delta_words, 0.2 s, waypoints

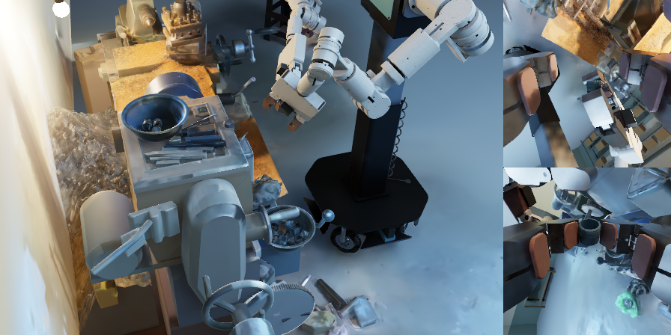R 117 1237 1673, -12 31 -94, -36 87 33, 26. L 97 1240 1632, -19 79 59, -73 -52 45, 101. Base. Head 0 35. Camera 2258, 0 67 74, 100 0 0

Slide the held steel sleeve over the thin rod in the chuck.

R right 0 tipaway 0 close 1 L left 1 up 1 near 5 open 1 B500500500 E500500
